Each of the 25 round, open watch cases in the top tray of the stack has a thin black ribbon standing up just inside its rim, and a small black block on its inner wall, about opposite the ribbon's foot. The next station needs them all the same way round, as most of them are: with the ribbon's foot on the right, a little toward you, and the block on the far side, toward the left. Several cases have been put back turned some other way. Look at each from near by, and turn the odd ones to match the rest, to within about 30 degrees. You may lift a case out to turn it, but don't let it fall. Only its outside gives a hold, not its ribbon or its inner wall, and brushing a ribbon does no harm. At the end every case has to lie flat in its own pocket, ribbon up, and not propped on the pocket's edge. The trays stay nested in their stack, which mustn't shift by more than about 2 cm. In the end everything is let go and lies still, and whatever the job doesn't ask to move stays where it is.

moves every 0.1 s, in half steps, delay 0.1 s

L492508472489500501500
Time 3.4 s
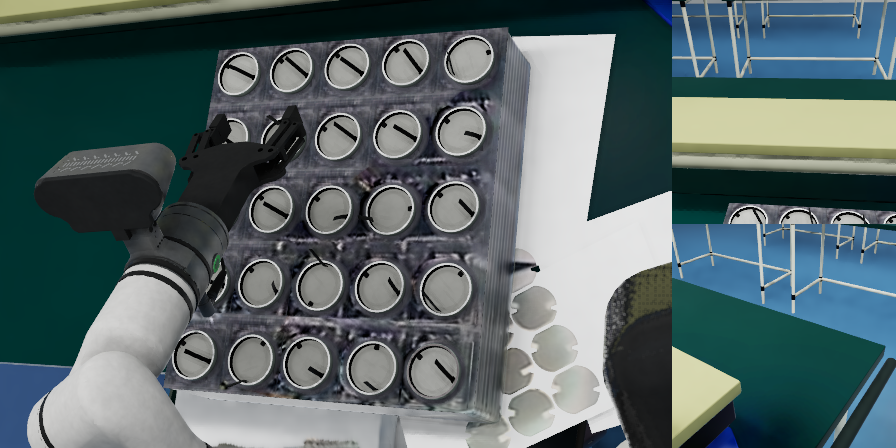C560 R548686375460558571587499550062e570674281 L394684340504556583600502494062e416674245

L482518444479500501500
L481512454482500503500
L481512454480500502500
L481516441477500501500
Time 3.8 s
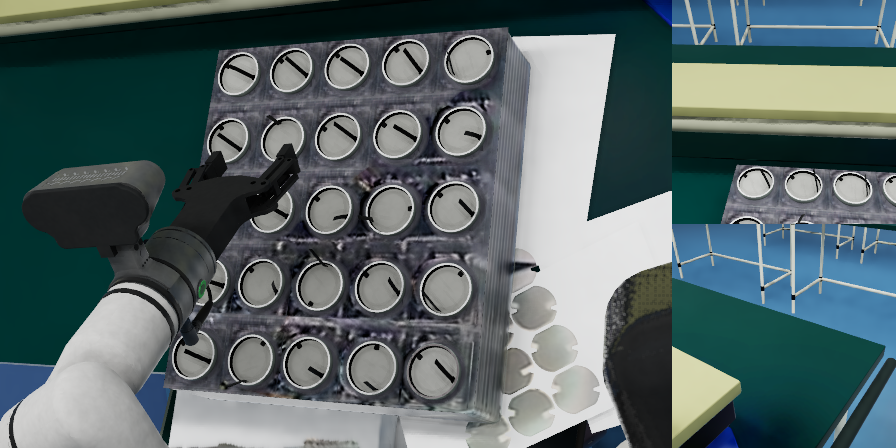C560 R548686375460558571587499550062e570674281 L391687330504567574600501494062e411671243

L481510454482500503500
L483512455482500503500
L484516451481500500500
L484514453483500501500
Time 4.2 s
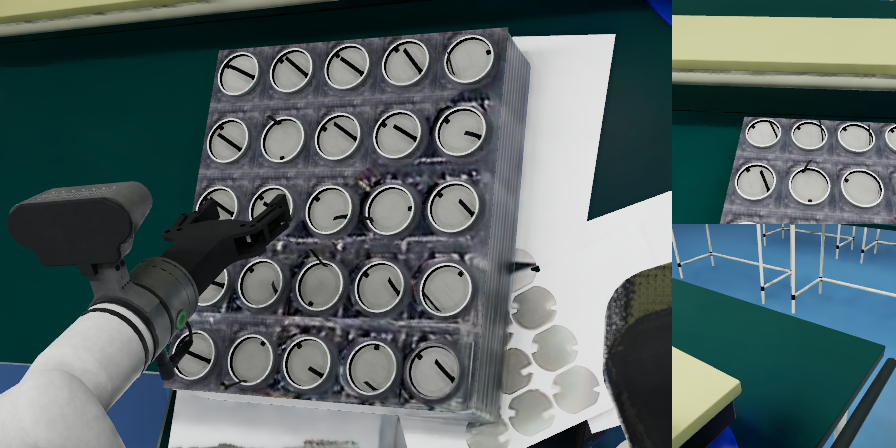C560 R548686375460558571587499550062e570674281 L388690320503577564600501494062e405668241

L490506474489500501500e476484477
L492506479491500501500e476482476
L487506475491500501500
L489506475491500501500
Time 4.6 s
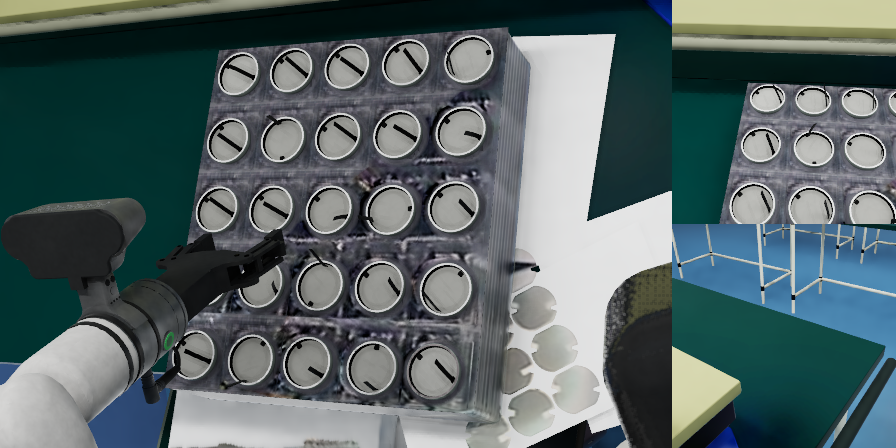C560 R548686375460558571587499550062e570674281 L386692314503581558600501494062e401665238

L493506481491500501500
L497504484494500500500
L496504486496500501500e484484478
L494504486496500501500e481482473
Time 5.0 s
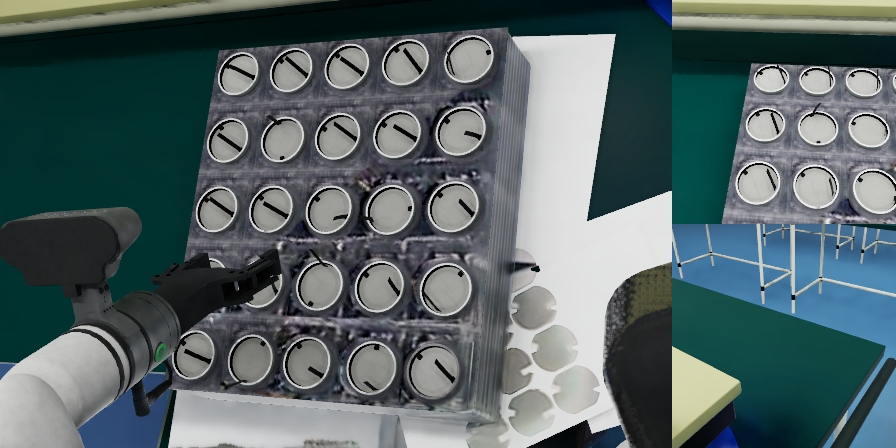C560 R548686375460558571587499550062e570674281 L386693311503584554600501494062e399663237

L490502486496500501500
L494502487496500501500
L498502493
hold
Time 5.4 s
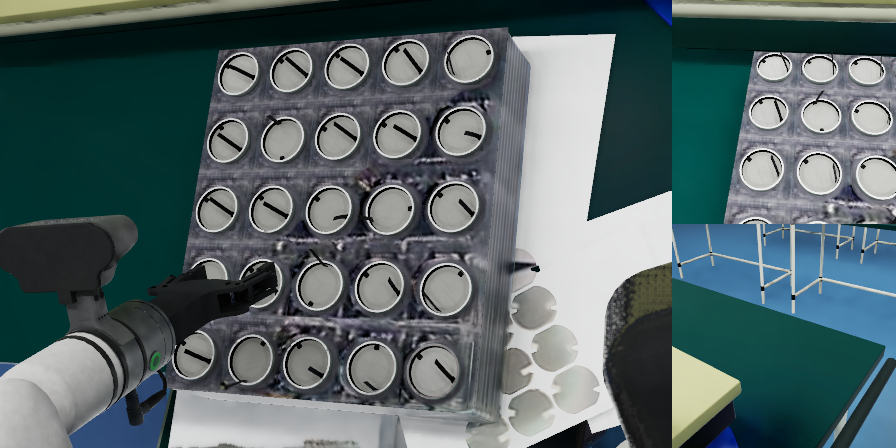C560 R548686375460558571587499550062e570674281 L384694309502585552600501494062e397661233

Le494494494
Le494494494
hold
hold
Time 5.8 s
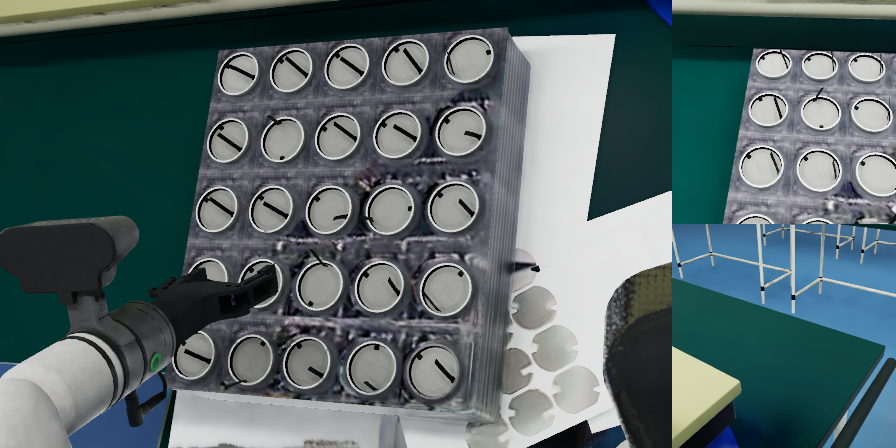C560 R548686375460558571587499550062e570674281 L384694308502586552600501494062e396660233

hold
L495504488492512506500
L488506477483522513500
L486508472482526515500
L487510475482528515500e470462490
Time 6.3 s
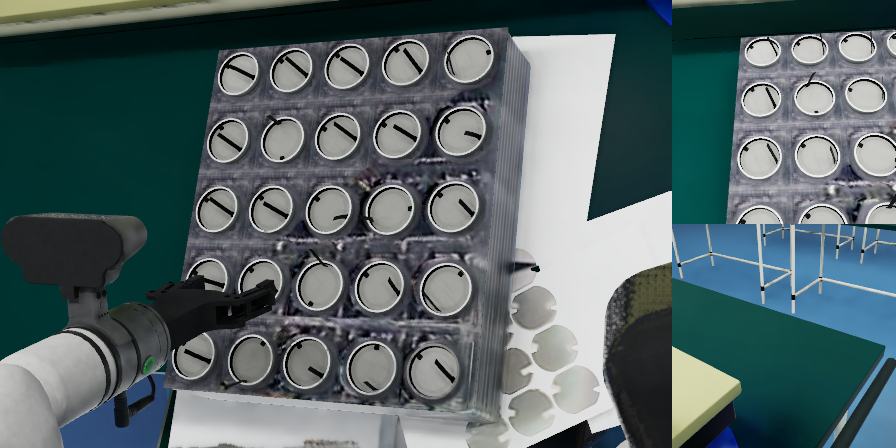C560 R548686375460558571587499550062e570674281 L383695305502590544598508480062e393656233

L488514473481528513500e470458490
L483510476483528513500
L486514479482526511500
L490516480482528511500
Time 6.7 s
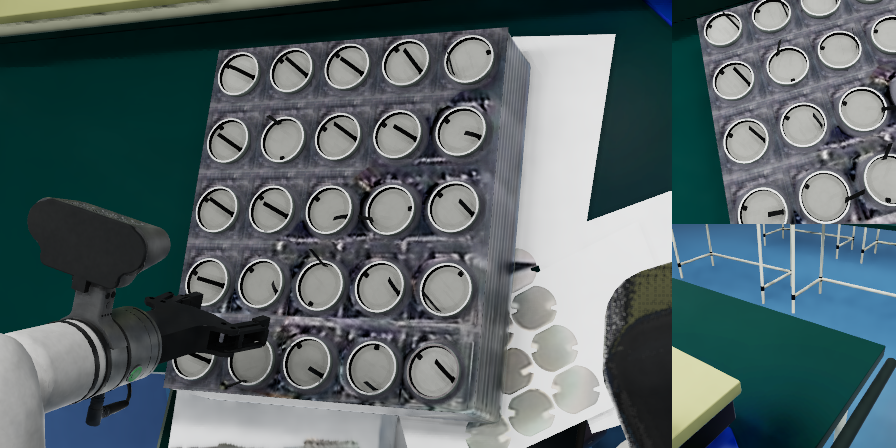C560 R548686375460558571587499550062e570674281 L381698300502595531590512458062e388650233

L491518482482528509500
L489520482480528508500e482468509
L490520484481530507500e482466511
L489518488483530507500
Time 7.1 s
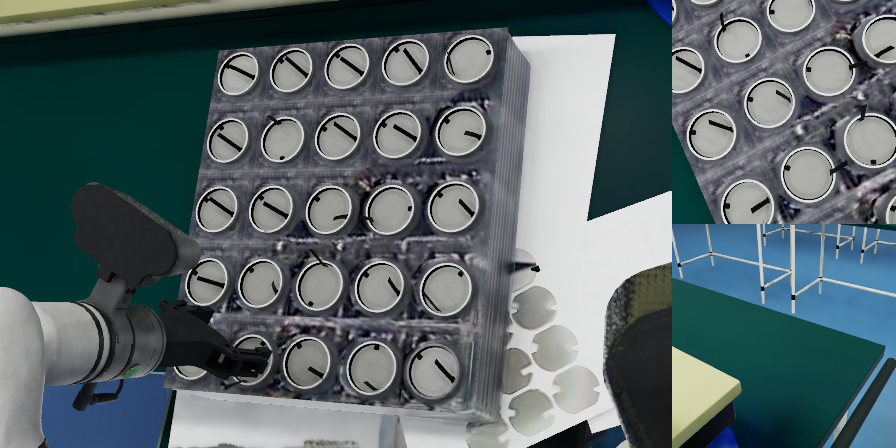C560 R548686375460558571587499550062e570674281 L379702296502598519579510440062e385646235

L493522489484526505500
L494520494486522504500
L495516496491518503500
L497512497493514502500
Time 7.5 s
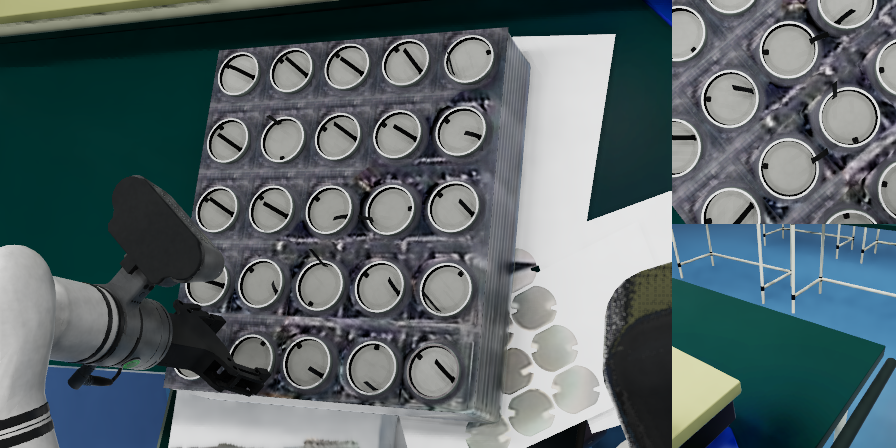C560 R548686375460558571587499550062e570674281 L378707294501600508566505425062e384643240

L497512497491512501500
L496512499491512501500
L497512497493512502500e495488509
L497512497494510500500e496488507
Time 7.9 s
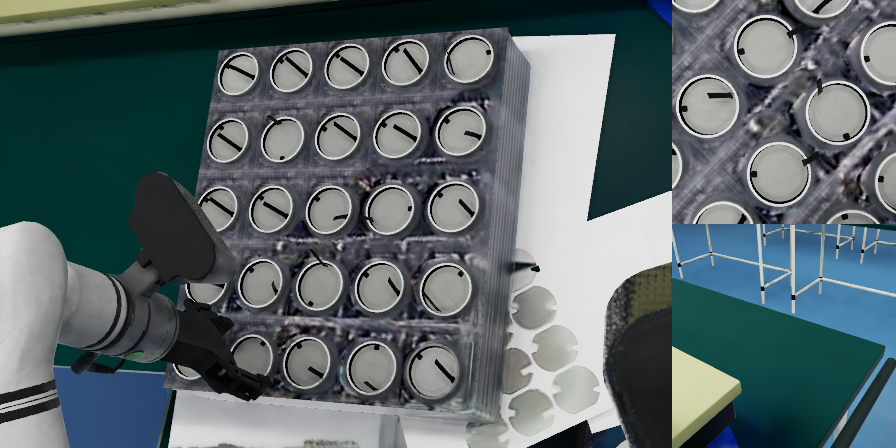C560 R548686375460558571587499550062e570674281 L378710293500600501557501418062e384642243

L496506499498506499500
hold
hold
hold
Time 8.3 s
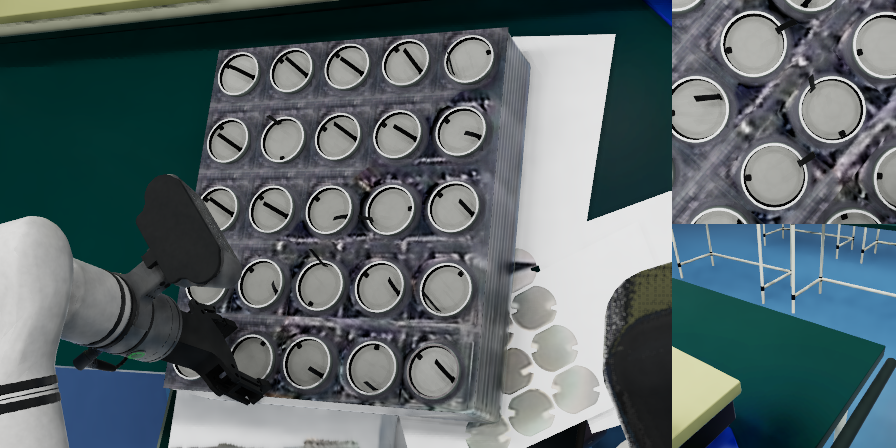C560 R548686375460558571587499550062e570674281 L378711293500600500555500416062e383641243

hold
L500506500
L500512500
L500514500
L500516500
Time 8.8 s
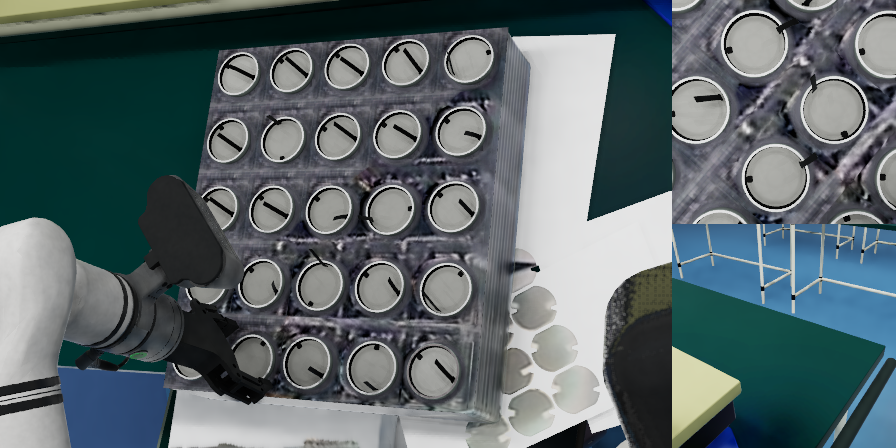C560 R548686375460558571587499550062e570674281 L377712294500600500555500416062e384641243

L500514500497498501500
L500510500
L502504501
hold
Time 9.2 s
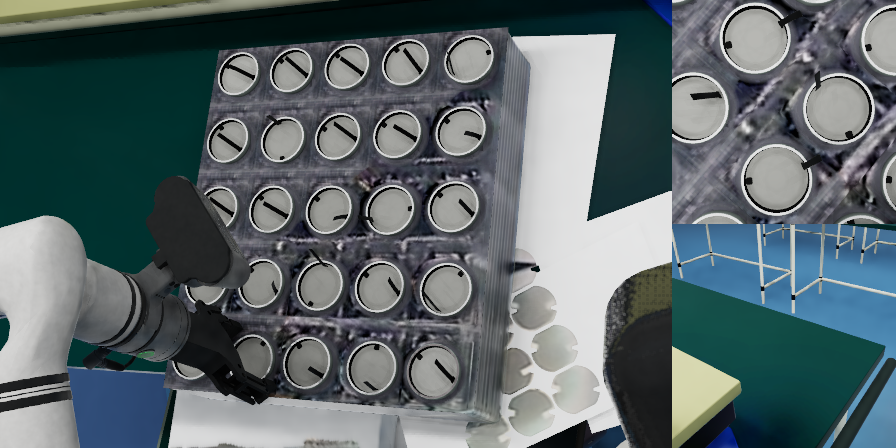C560 R548686375460558571587499550062e570674281 L377714294500600499555499417062e384642244

hold
L500502500500488500478
L500502500500476500478
L501500498500446500486
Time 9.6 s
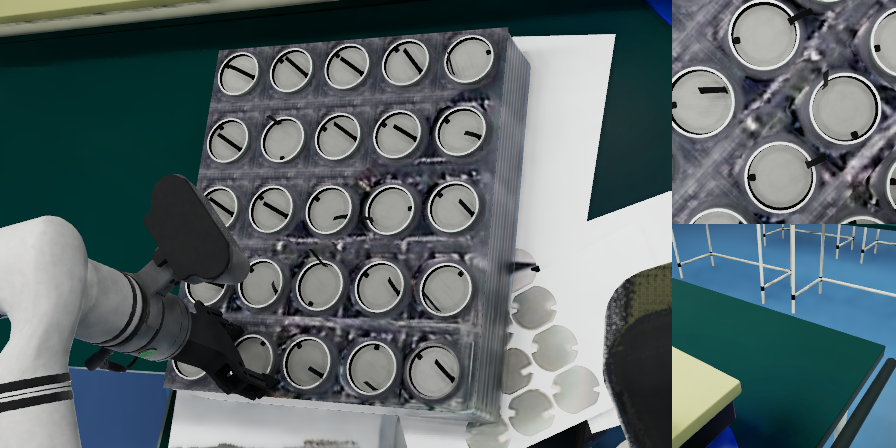C560 R548686375460558571587499550062e570674281 L377714294500600499560500420051e384642244

L503498499500418500493
L503500499500412500493
L503502499500412500493
L503502499500412500490
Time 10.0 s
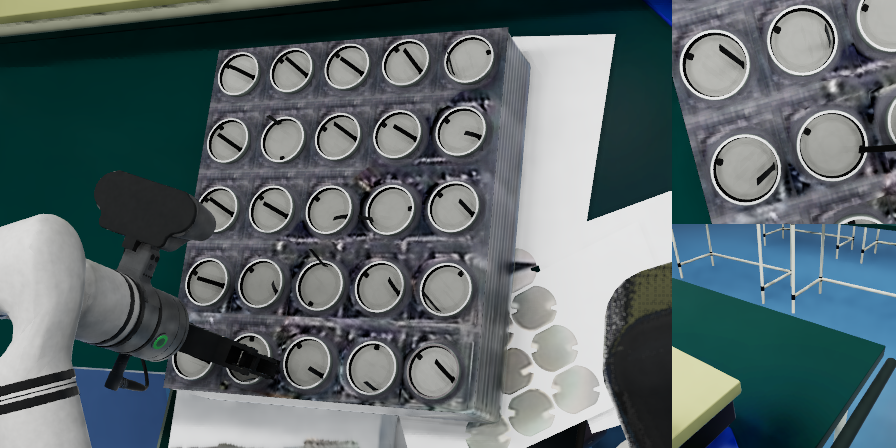C560 R548686375460558571587499550062e570674281 L377713294499600500597501478048e386646245

L504502499500412500490
L504502499500412500490
L504504499501414498490
L504504499499454497490e501500503
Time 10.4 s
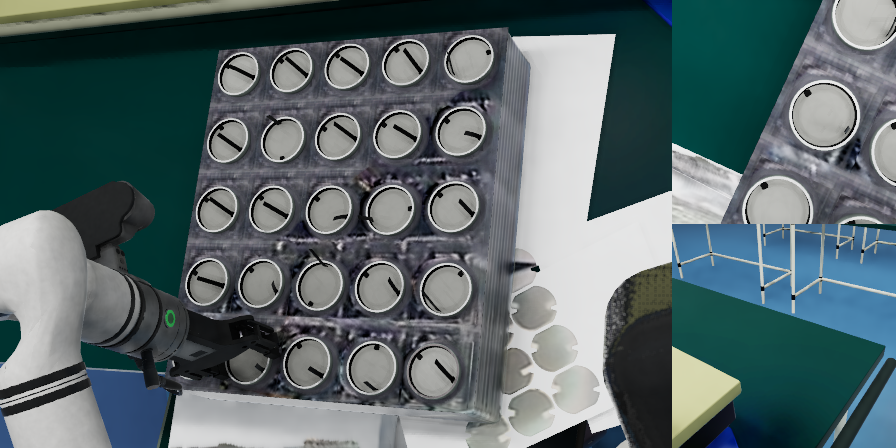C560 R548686375460558571587499550062e570674281 L377713294499600501589500545048e388649247

L503504497498490499490e494492498
hold
hold
hold
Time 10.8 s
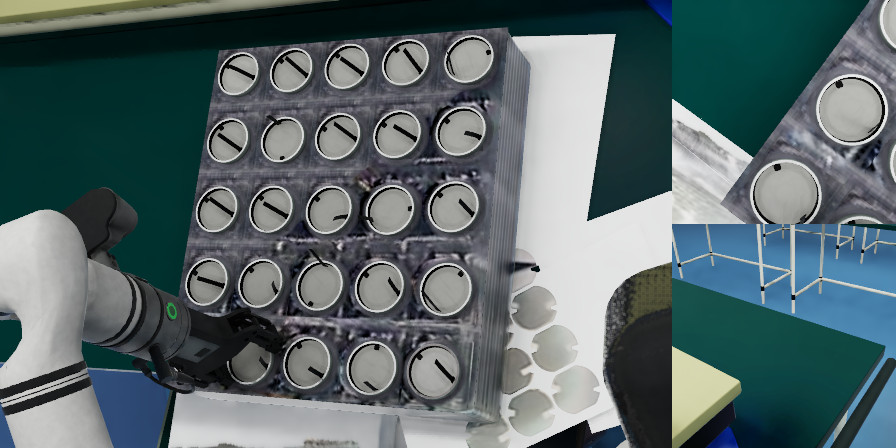C560 R548686375460558571587499550062e570674281 L377714294499600500587501549048e388649247

hold
L501496498500500500514
L501494498500500500507
L505468504
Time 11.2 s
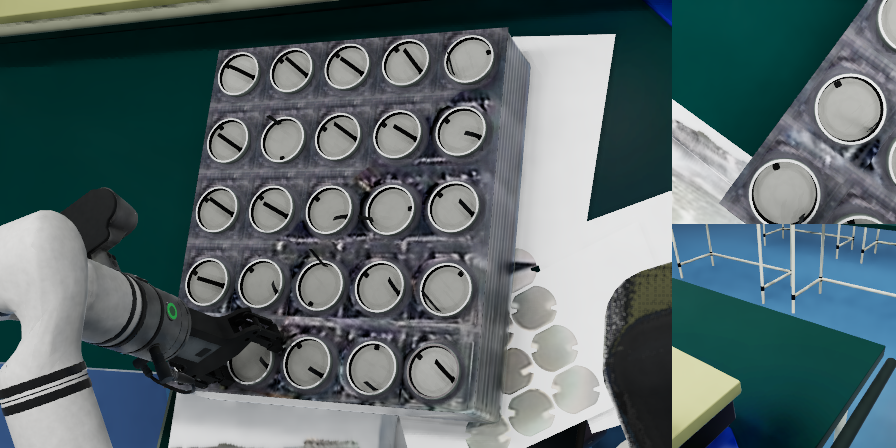C560 R548686375460558571587499550062e570674281 L377714294500600500588500548053e388648247

L510444509500496500500
L526452529e485462527
L542470541500496500500e491466535
L535478541
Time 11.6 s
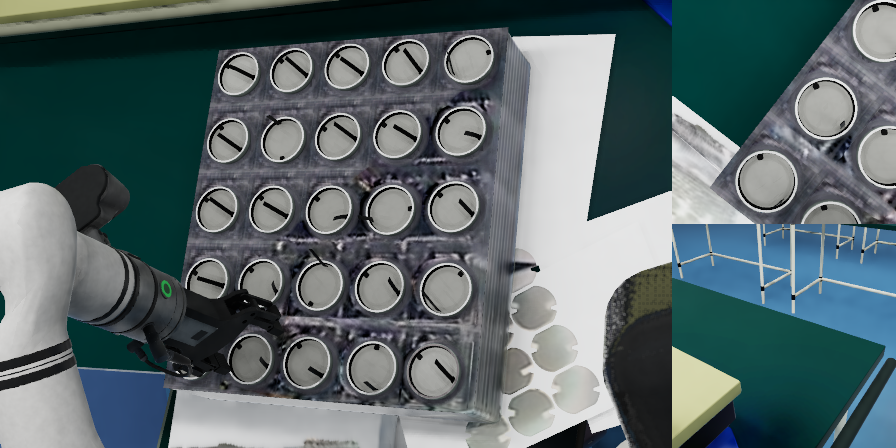C560 R548686375460558571587499550062e570674281 L382706297500600499586500551055e386645251

L537492541
L544504539500498500500
L546506540e508488534
L531516527498498499500e502488520
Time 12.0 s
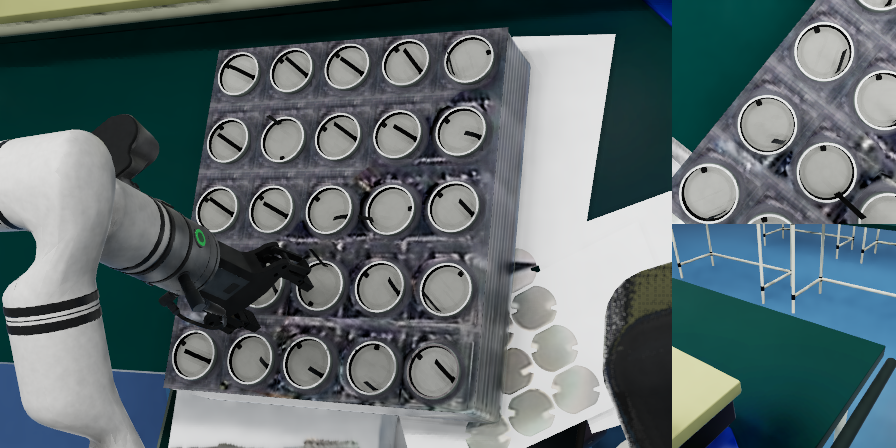C560 R548686375460558571587499550062e570674281 L390705305500600500585500552055e388643258

L516520522
L510522514502498501500
L511520512
L508516507500498500500
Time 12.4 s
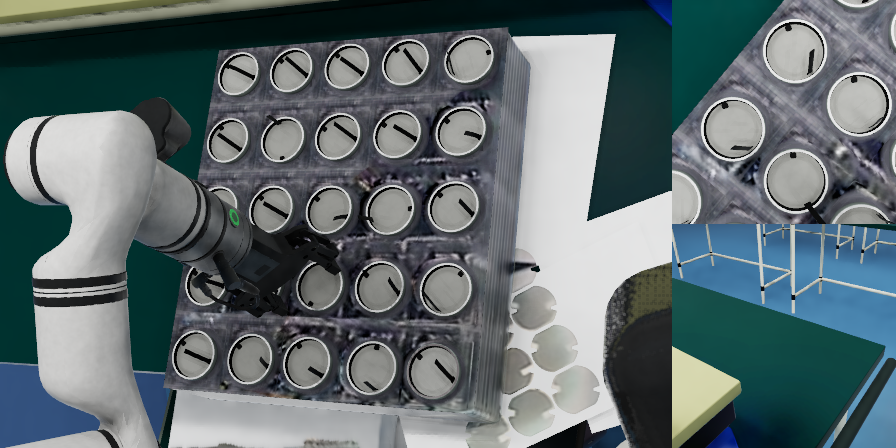C560 R548686375460558571587499550062e570674281 L394709309500600500585500553055e389643261

L505514504e497494501
L501512504e494492498
L497510503
L497512501
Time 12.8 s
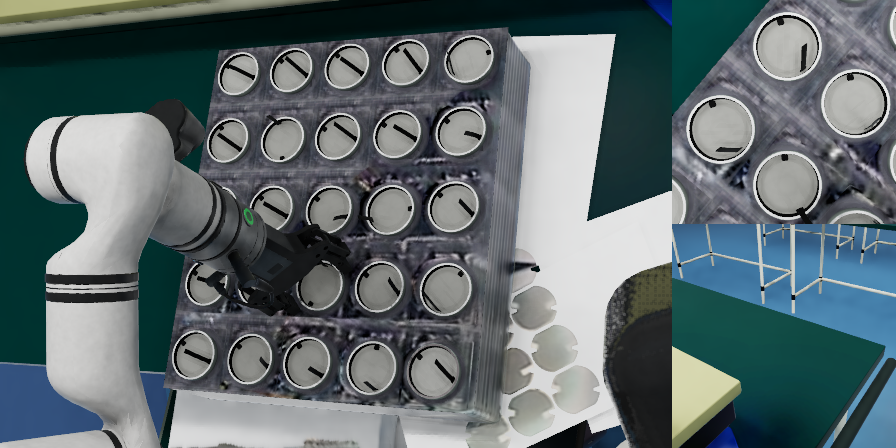C560 R548686375460558571587499550062e570674281 L395712310500600500584500554055e389643261

L498514499500498500500
L500508500
hold
hold
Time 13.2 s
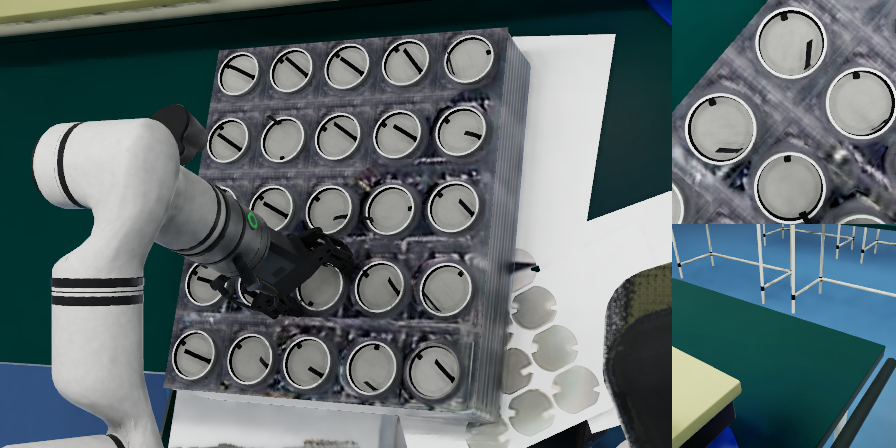C560 R548686375460558571587499550062e570674281 L395714309500600499584500555055e389644260

hold
L499500502499512502485
L499498502499524502485
L499496504502554501491
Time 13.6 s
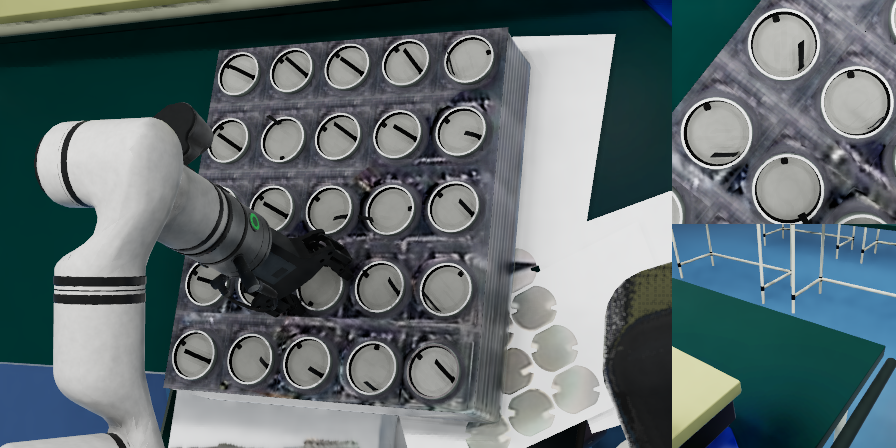C560 R548686375460558571587499550062e570674281 L395714309500600499588501547047e389643260

L499496502503582499493
L497496501500588500493
L496496501500586500493
L497496503500586500490
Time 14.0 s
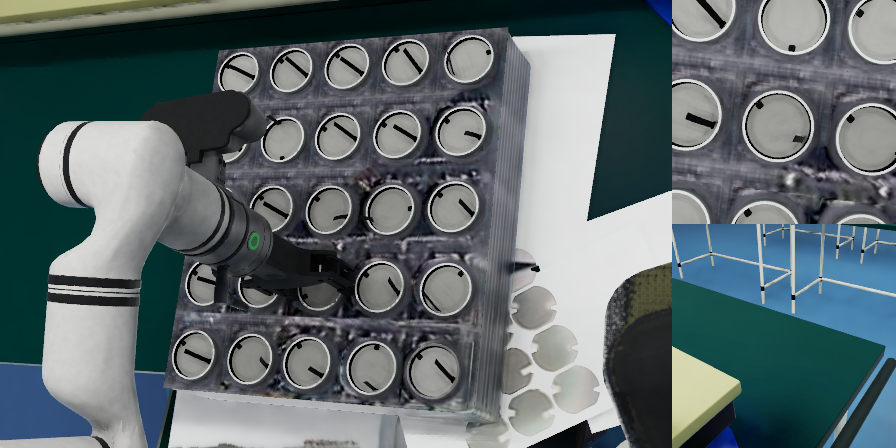C560 R548686375460558571587499550062e570674281 L395714310500600499598500482047e387640260

L496498501500586500490
L499496504502586501504
L497496503502586501500
L497498501500588500490
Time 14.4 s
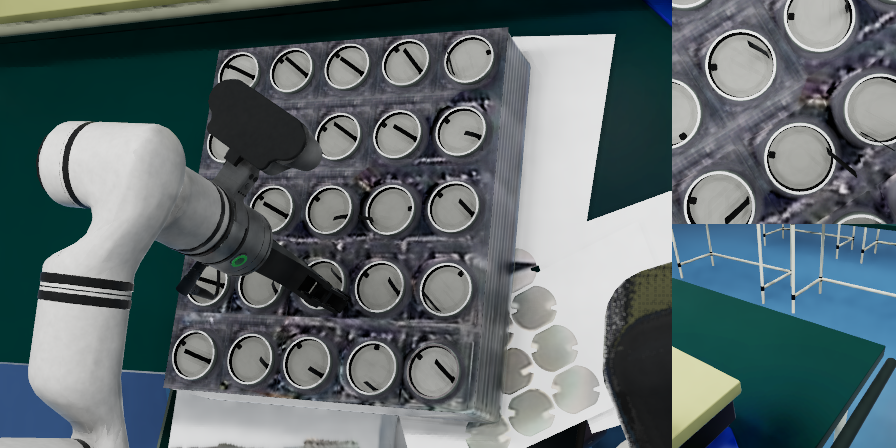C560 R548686375460558571587499550062e570674281 L395714310500600500565500424047e386637259

L497498501500588500490e498498499
L499498504500548500504e500502500
L499500497500508500500
L500500500500500500490
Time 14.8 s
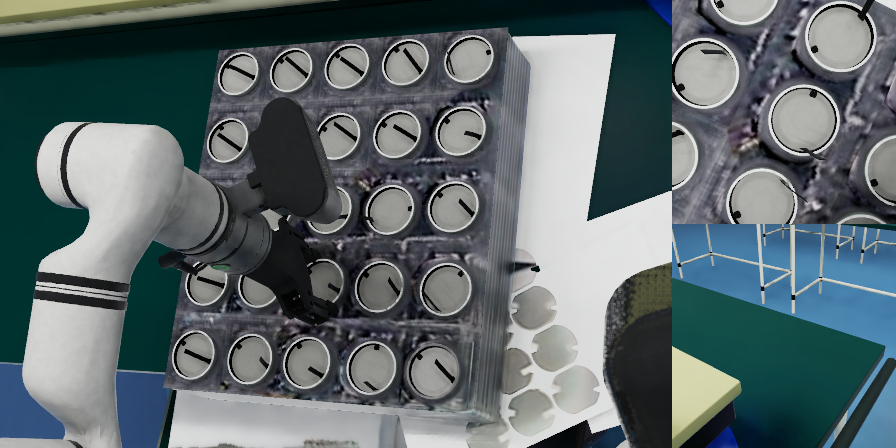C560 R548686375460558571587499550062e570674281 L395714310500600499532500405047e385637259

hold
L499498502500500500504
hold
L500500500500500500490
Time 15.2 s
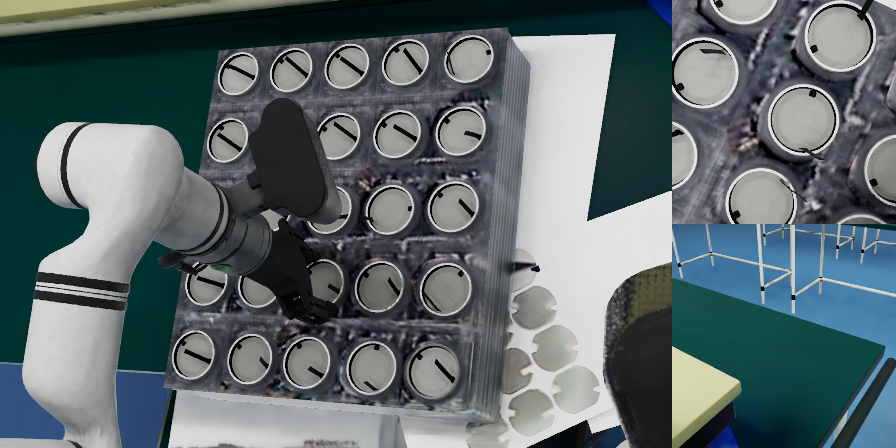C560 R548686375460558571587499550062e570674281 L395714310500600500532500405047e385636259

L500496500500500500514
L500494500500500500512
L498468508501516503508
L496444513503530505500
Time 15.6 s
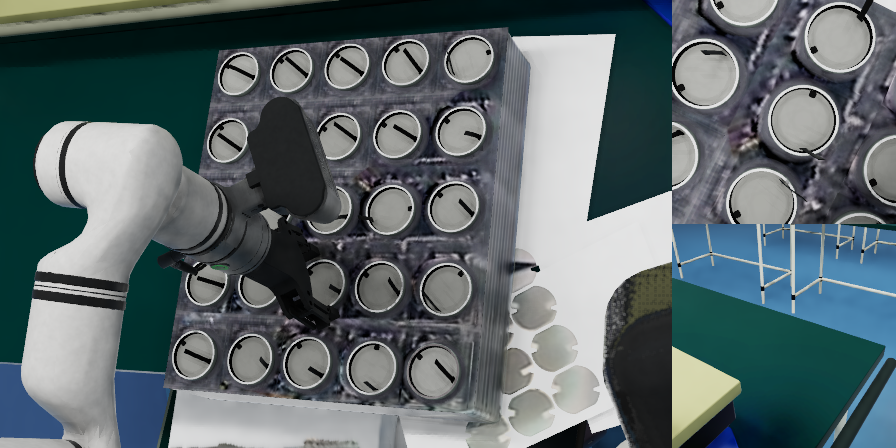C560 R548686375460558571587499550062e570674281 L395713310500600499530500405058e385636260

L487450540504534508500
L480468557504532508500
L485482546503520505500
L488492549503520505500
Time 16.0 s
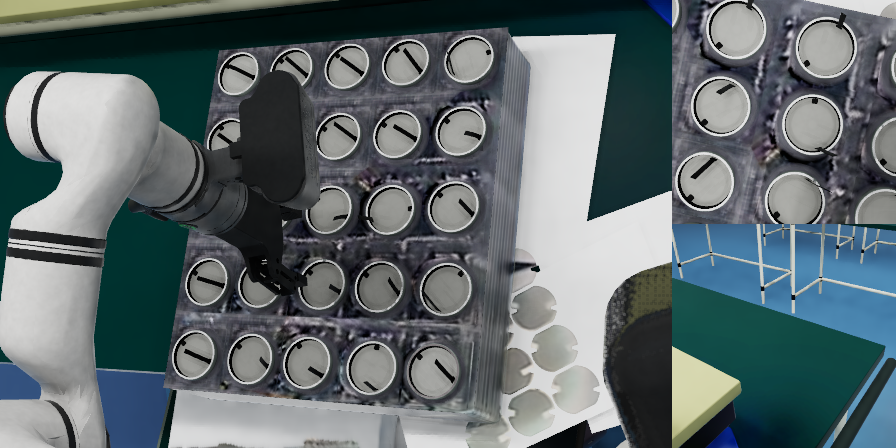C560 R548686375460558571587499550062e570674281 L392704319495600502506503400058e387630266

L484498562501528504500
L491498554503522503500
L491498554503520505500
L484502562500528506500
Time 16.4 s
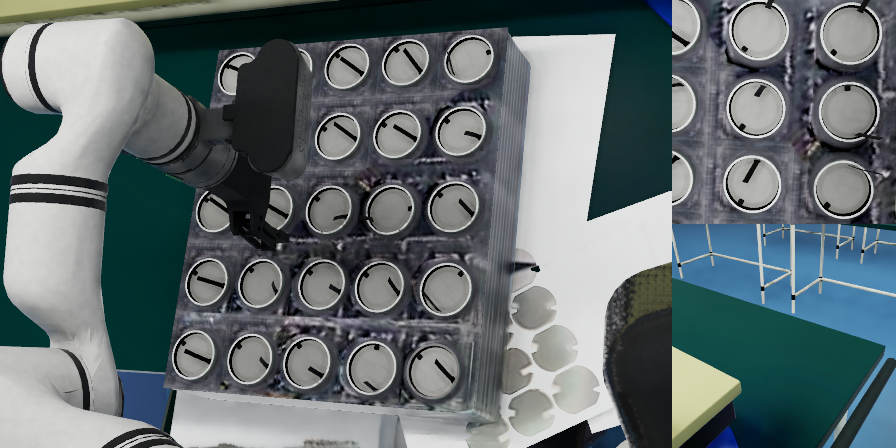C560 R548686375460558571587499550062e570674281 L389704328493600504490503401058e390628273

L491498554503522505500
L494502553501522504500
L486508556500526506500
L495504553503520505500
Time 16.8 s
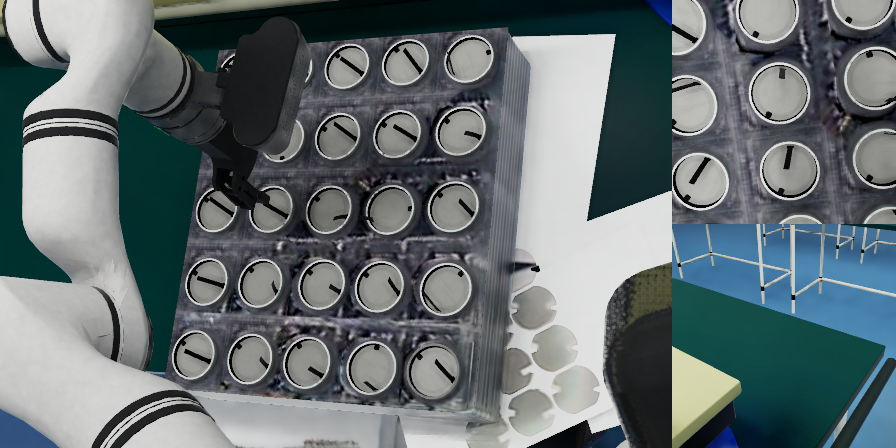C560 R548686375460558571587499550062e570674281 L386704339490599505472502404058e397626281

L499516535501518504500
L498526525499518504500
L499526516499516504500
L500520515501514504500
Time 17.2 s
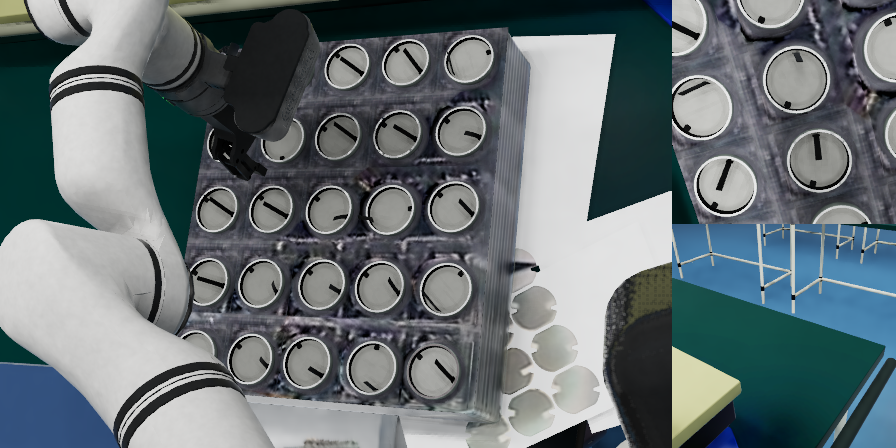C560 R548686375460558571587499550062e570674281 L384708347487599508458501409058e404625288

L499516510499510504500
L501514504499508502500
L503514505501508503500
L498516499499508502500
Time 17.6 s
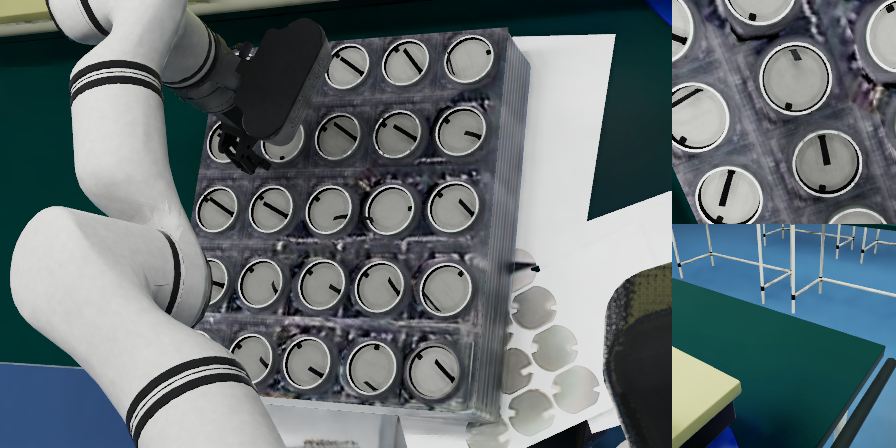C560 R548686375460558571587499550062e570674281 L384711348486599508452501412058e405626289

L499516497499508502500
L501514498499506502500
L501510498
L500504500
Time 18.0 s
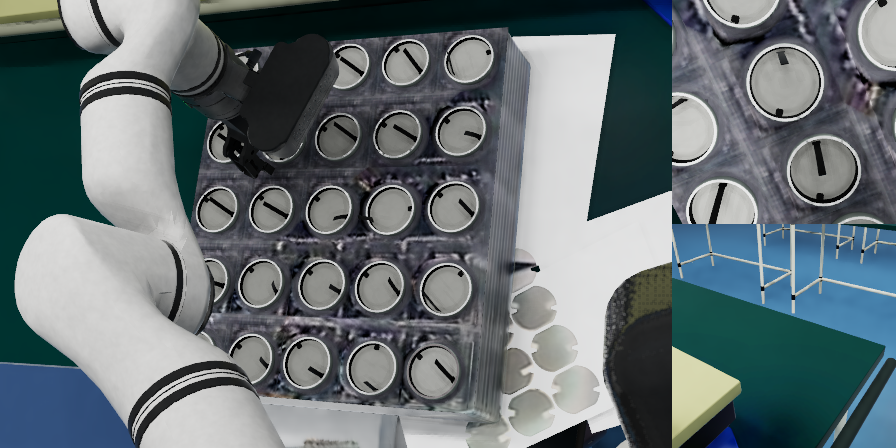C560 R548686375460558571587499550062e570674281 L384713348485599509448500414058e405628288

hold
hold
hold
hold
L500500500500512500482
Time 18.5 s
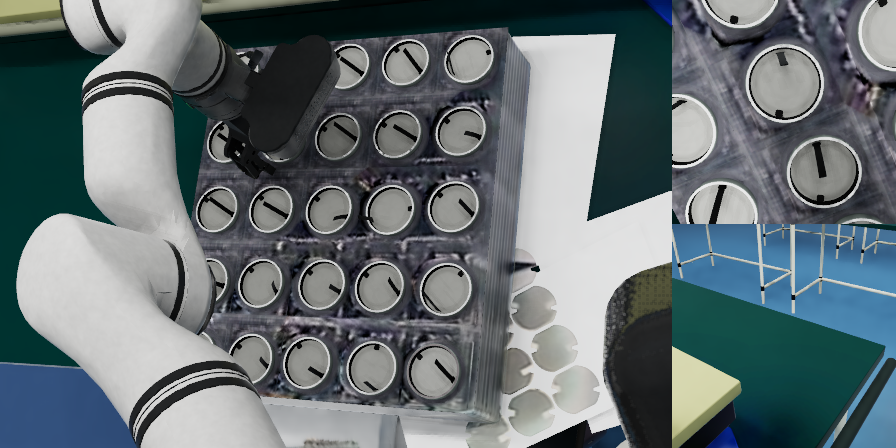C560 R548686375460558571587499550062e570674281 L384714348485598509448500415058e405628288

L500500500500524500482
L496498499500540500489
L498498499500552500493
L496498499501554498493
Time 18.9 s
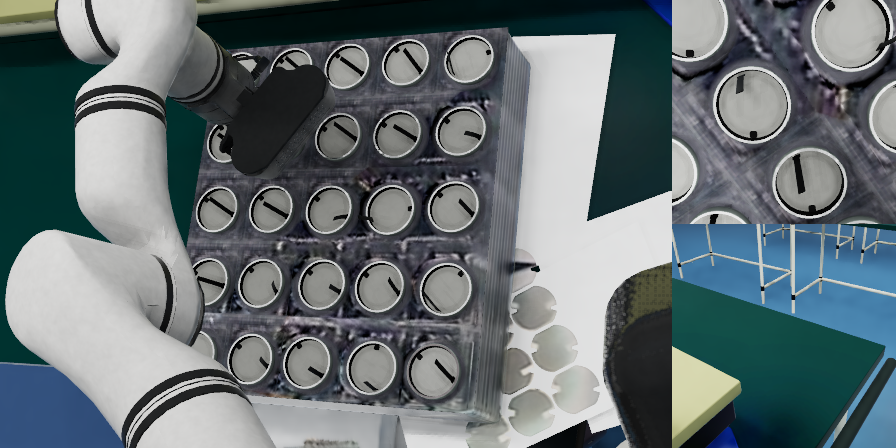C560 R548686375460558571587499550062e570674281 L385714348487598512428499430048e402629286

L497498501501554498493
L497496501501552498490
L500498500501554498490
L496498499500554500490
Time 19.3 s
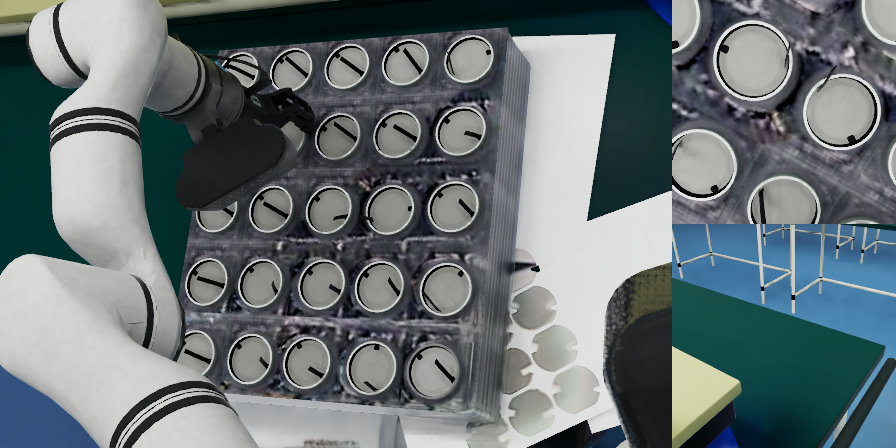C560 R548686375460558571587499550062e570674281 L385714348494599516405499467047e399629283

L498498499501552498490
L499498502501552498490
L501498503501554498490
L507498504501530498490
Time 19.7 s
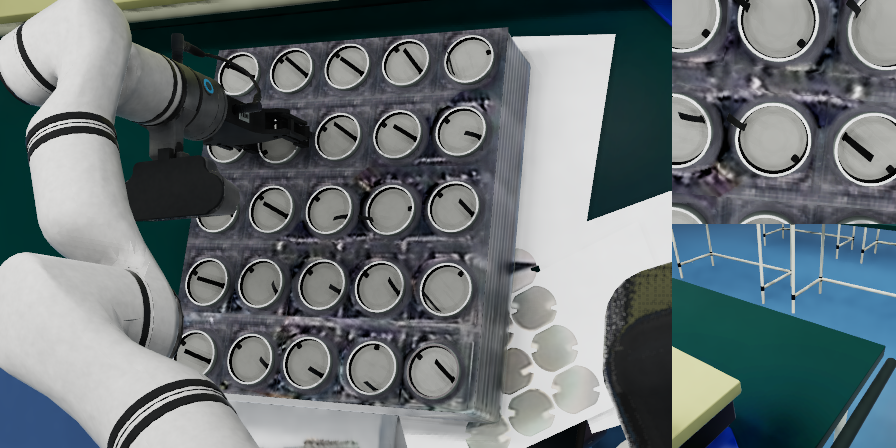C560 R548686375460558571587499550062e570674281 L383714347501599516400499510047e400628284

L509498505
L506500502
hold
hold
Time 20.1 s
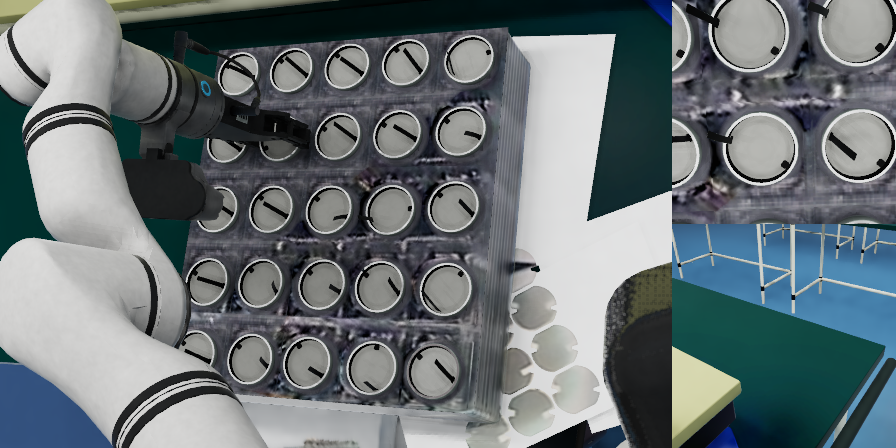C560 R548686375460558571587499550062e570674281 L384714348502599516401499517047e401627285

L502496501501500498514
L502494501501500498507
L506468500501514498500
L514444502503528497500
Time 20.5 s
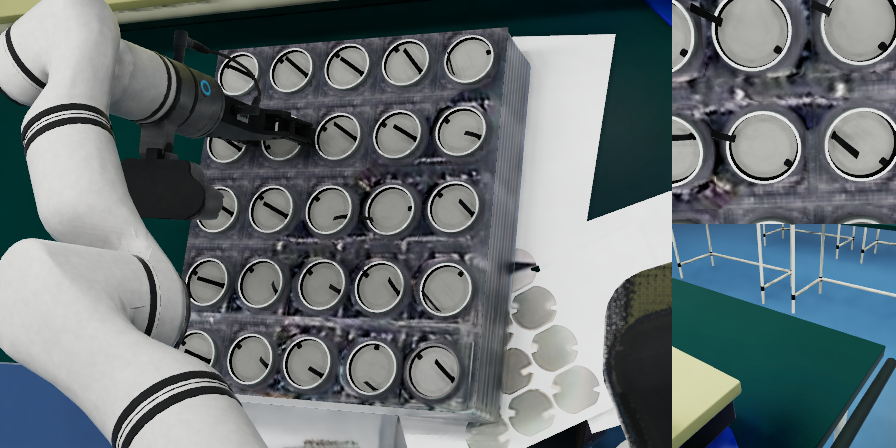C560 R548686375460558571587499550062e570674281 L385712348504599516402501520055e401627286

L536450514504528495500
L556470516503524497500
L568480518503522497500
L565492515501522496500
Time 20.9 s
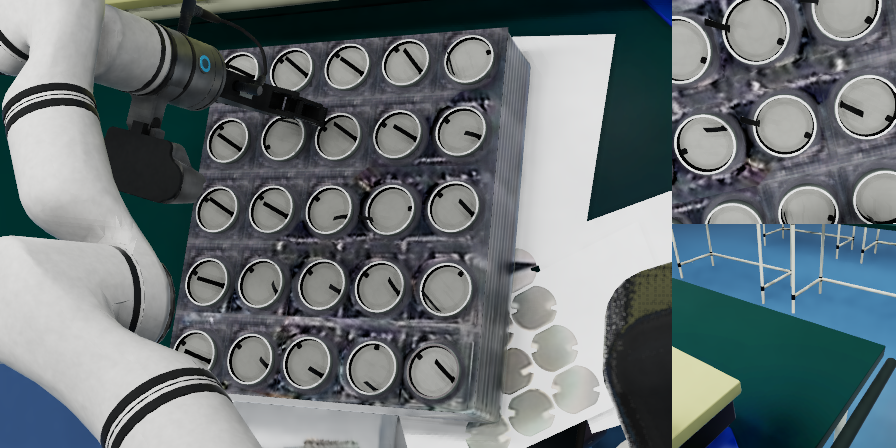C560 R548686375460558571587499550062e570674281 L395704351510598518409502540054e401624286

L567498515501522496500
L574500518504522495500
L543500510503514497500
L543502510503514499500
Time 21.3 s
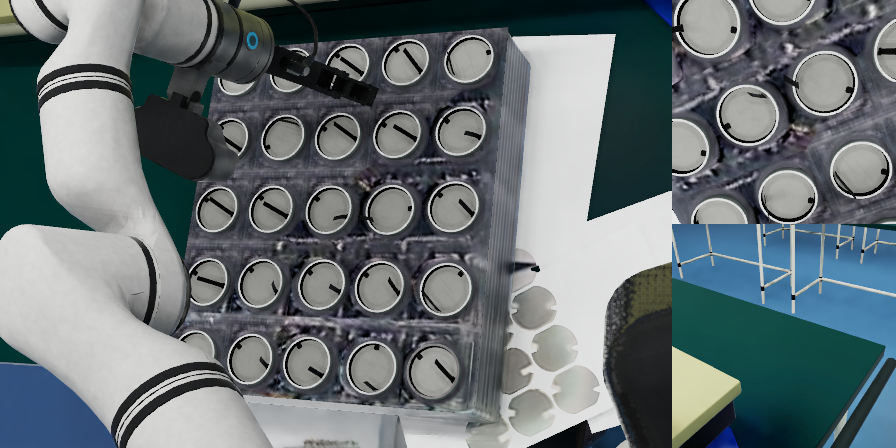C560 R548686375460558571587499550062e570674281 L407703354515597518414503552054e403625288

L558500515503518499500
L574500519503524497500
L544500512503514497500
L543504510503512497500
